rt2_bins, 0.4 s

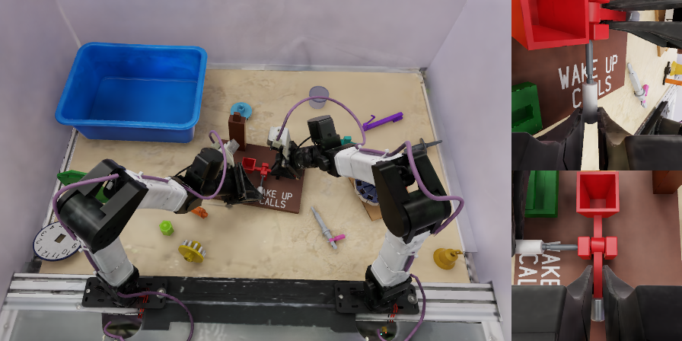R 332 -54 56, 13 84 -53, 99 -16 0, 8. L 256 -9 49, 34 -76 -56, -10 -62 78, 12. Camera -158 -1 963, 47 0 -88, 2 -100 2

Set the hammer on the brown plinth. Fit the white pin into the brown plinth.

0 128 128 128 128 128 128 255 129 128 128 128 128 128 255
